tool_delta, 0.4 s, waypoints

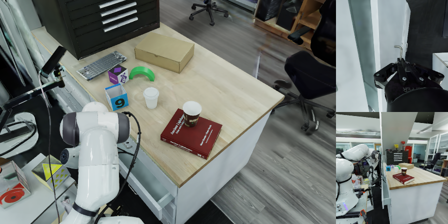R -311 1277 713, 44 84 32, -62 54 -57, 8. Camera 1017, 0 75 66, 100 0 0

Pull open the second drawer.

R504565459494502502492
